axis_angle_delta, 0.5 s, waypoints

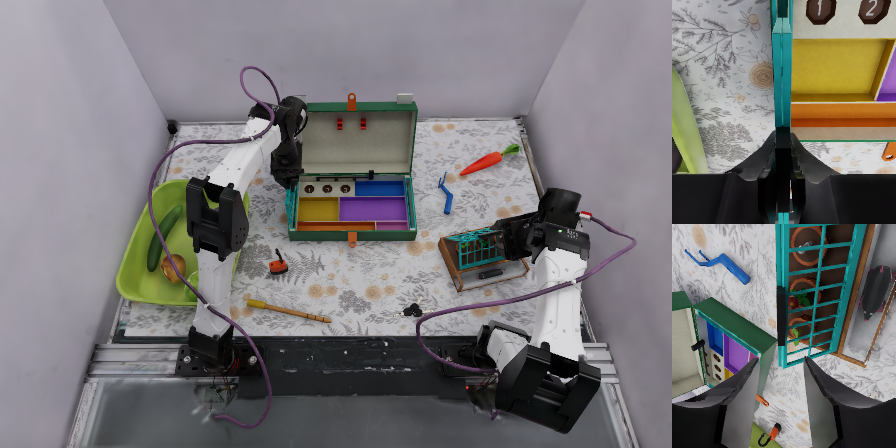R 241 -334 165, 56 -7 -82, -81 -21 -54, 34. L 411 155 134, 21 1 -98, 0 -100 -1, 7. Camera -209 11 972, 51 3 -86, 1 -100 -3

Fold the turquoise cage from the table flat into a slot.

right position: 0.0 0.0 0.0; rotation: -0.60 -0.79 0.10 0.1
left position: 0.4 -0.1 -1.8; rotation: -0.11 -0.30 -0.95 0.5; gripper: 0.0
